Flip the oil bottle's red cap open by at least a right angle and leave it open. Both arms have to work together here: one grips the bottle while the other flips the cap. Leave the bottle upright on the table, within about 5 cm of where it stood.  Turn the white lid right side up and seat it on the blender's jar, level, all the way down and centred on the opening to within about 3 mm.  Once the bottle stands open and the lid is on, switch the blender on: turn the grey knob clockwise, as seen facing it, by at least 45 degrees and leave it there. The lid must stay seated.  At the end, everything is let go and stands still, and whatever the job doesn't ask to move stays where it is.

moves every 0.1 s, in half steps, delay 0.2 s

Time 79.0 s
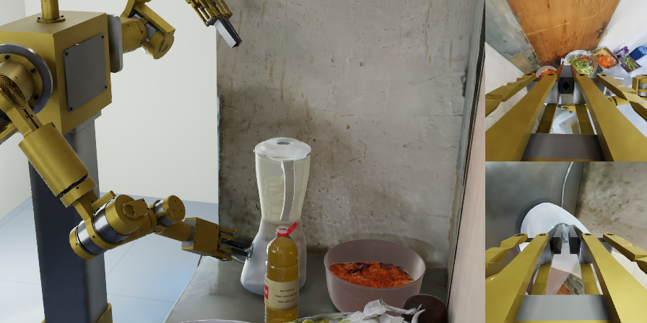C520 R502735708560549563510417555010e423667587 L497586685555570454436500423000e435523796

R497508495532514507500
R497510495518508505500
R497510495
hold
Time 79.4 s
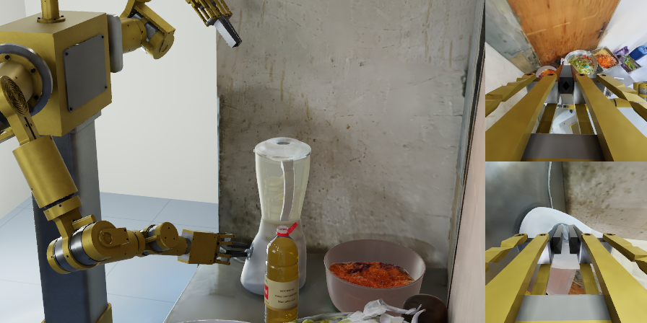C520 R503734708563538568517408536010e414674587 L497586685555570454436500423000e435523796

hold
R500500500
hold
R499498498
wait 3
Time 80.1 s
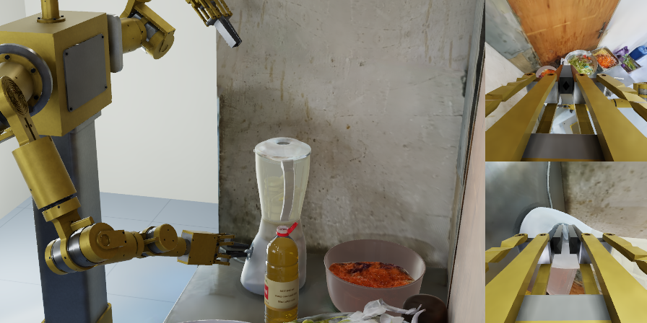C520 R503734708563538567517408536009e413674587 L497586685555570454436500423000e435523796

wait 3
R497498499500500500515
R494498499500500500515
R487494495500500500528
R480490492500500500520
